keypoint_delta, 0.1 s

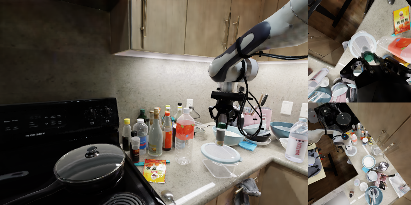R 338 254 698, 0 100 0, -91 -1 41, 40. Camera 490, 0 20 98, 100 -2 0

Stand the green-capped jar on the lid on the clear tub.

R506514502464499514537500481
